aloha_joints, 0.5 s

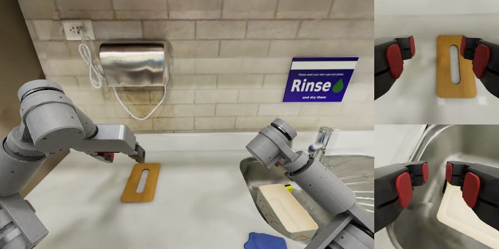R joints 159 -99 49 66 -6 -113 -84, 749 -444 14, 52 -44 -73, -83 -44 -33, 49. L joints -152 -96 139 -105 -15 123 -55, 711 238 112, 64 -1 -77, -6 -100 -4, 106. Torso joints 492. Base. Camera 124 -1 547, 90 -1 -44, -2 -100 -1
[-2.653, -1.678, 2.419, -1.825, -0.270, 2.141, -0.959, 1.00, 2.779, -1.734, 0.856, 1.146, -0.110, -1.977, -1.472, 0.47, 0.492, 0.000, 0.000, 0.000]

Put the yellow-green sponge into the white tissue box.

[-2.653, -1.678, 2.420, -1.825, -0.270, 2.141, -0.959, 1.00, 2.836, -1.696, 0.968, 1.107, -0.013, -1.989, -1.470, 0.47, 0.492, 0.000, 0.000, -0.001]
